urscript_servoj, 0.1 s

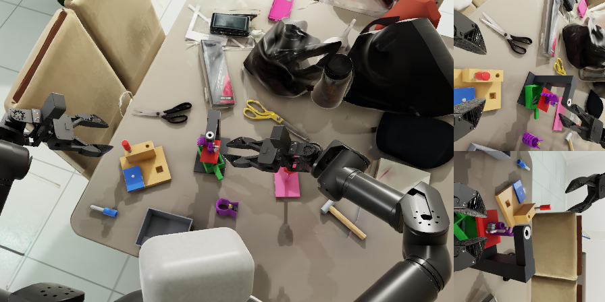R joints -86 -50 114 -91 -70 -10 28, 513 -33 133, 23 88 -41, 97 -25 1, 30. L joints -26 61 -11 -98 22 36 -73, 505 304 189, 29 -70 -66, -93 -38 0, 65. Camera 32 -48 1164, 42 2 -91, 7 -100 1
servoj([-1.5061, -0.8727, 1.9935, -1.5900, -1.2292, -0.1771, 0.4820]) # right
rq_move(173) # right
servoj([-0.4579, 1.0600, -0.1837, -1.7182, 0.3923, 0.6319, -1.2776]) # left
rq_move(76) # left

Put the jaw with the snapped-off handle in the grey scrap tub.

servoj([-1.5064, -0.8645, 1.9920, -1.5758, -1.2347, -0.1734, 0.4856]) # right
rq_move(172) # right
rq_move(72) # left
